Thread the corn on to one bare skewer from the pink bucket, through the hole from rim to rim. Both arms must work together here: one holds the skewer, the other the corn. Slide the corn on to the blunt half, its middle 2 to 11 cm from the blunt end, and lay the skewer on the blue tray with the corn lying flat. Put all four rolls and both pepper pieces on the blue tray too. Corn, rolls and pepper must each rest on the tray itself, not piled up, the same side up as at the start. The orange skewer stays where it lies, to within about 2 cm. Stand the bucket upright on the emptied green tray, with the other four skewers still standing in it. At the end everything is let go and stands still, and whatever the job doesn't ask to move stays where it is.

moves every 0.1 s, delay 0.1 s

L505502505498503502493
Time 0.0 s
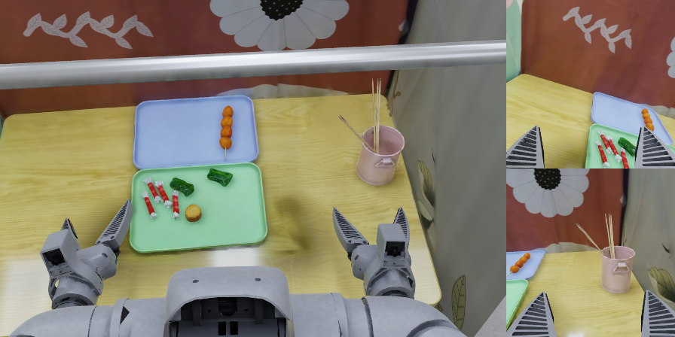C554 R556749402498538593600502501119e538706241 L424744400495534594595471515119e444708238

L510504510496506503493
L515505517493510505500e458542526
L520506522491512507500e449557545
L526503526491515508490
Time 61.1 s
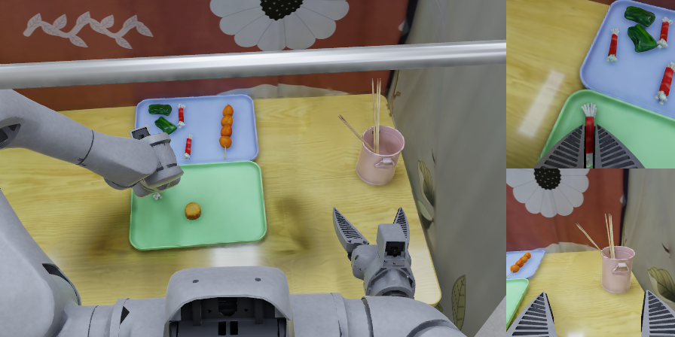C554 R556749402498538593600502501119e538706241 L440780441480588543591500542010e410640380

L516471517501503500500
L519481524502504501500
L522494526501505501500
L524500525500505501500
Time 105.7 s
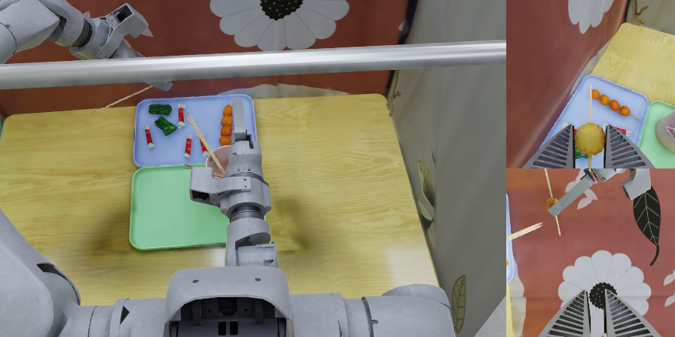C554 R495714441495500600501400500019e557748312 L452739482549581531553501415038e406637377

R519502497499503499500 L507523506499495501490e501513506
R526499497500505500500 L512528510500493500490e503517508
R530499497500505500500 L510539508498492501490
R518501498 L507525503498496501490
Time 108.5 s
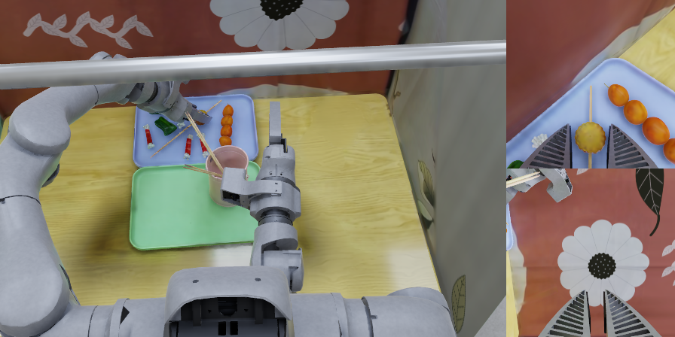C554 R510714440503501600500400501019e562747305 L467782495539582543574500433047e422665388

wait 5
L500493500
L500485500
L494471496
L489461493
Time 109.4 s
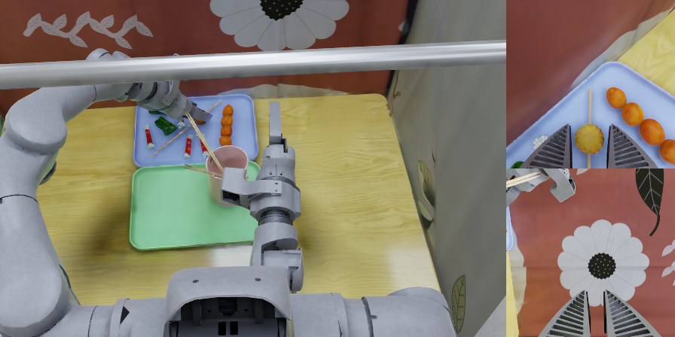C554 R510714440503501600500400501019e562747305 L467776494539582542573500432047e418661386

L479454487
L473453482
L470455480
L471457481e462478474
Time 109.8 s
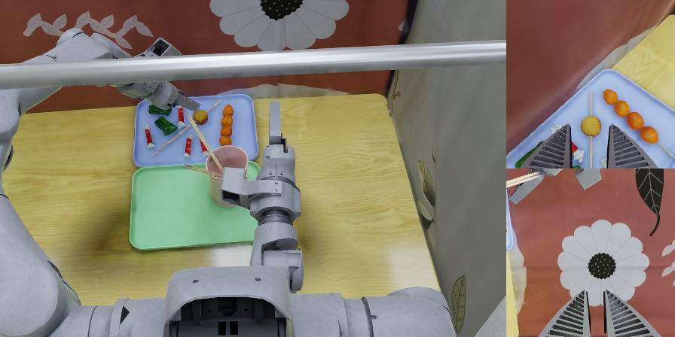C554 R510714440503501600500400501019e562747305 L459759487539582542573500432047e406649380

L478468487e472487480
L482482490
L491492494
L496496498
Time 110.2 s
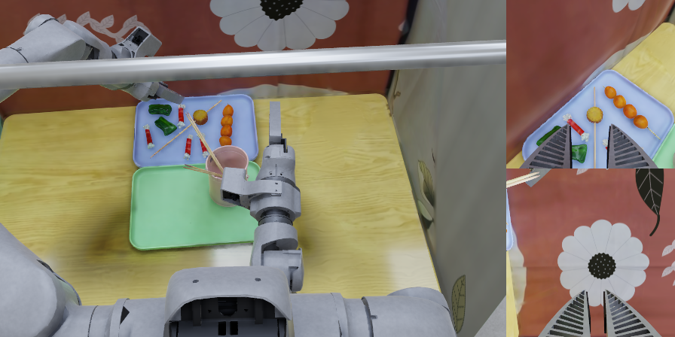C554 R510714440503501600500400501019e562747305 L453749484539581543574500433047e397644374

L498500498
L498501498
L498501499
L498501499
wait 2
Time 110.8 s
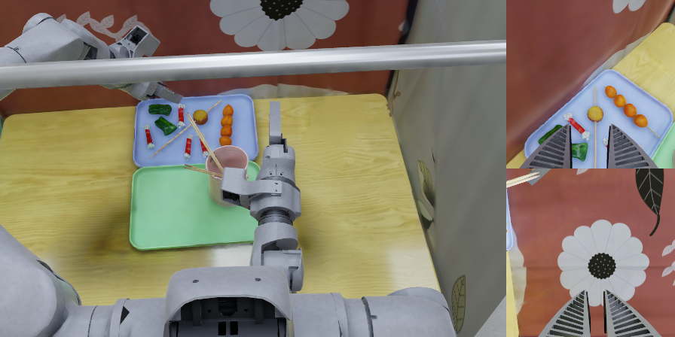C554 R510714440503501600500400501019e562747305 L453749483539582543574500433047e397644374

hold
hold
hold
hold
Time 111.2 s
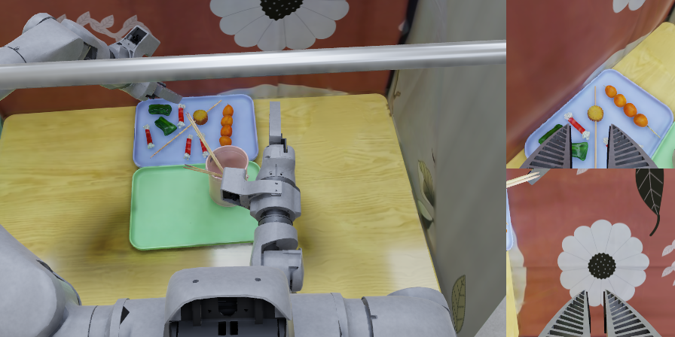C554 R510714440503501600500400501019e562747305 L452749483539582543574500433047e397644374

hold
hold
hold
hold
